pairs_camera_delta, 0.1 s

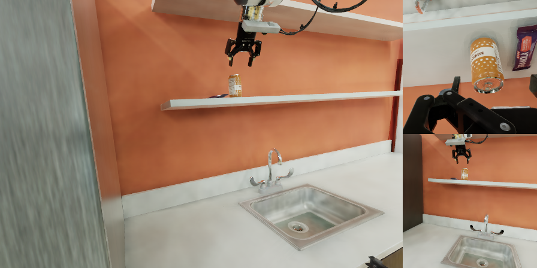R 165 -289 833, -8 82 57, -95 10 -28, 87. Camera 591, -6 -99 -13

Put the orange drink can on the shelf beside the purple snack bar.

position x=+9 y=+1 z=-22 rotation rx=-0.2 ry=+0.2 rz=-0.3 grip=-1
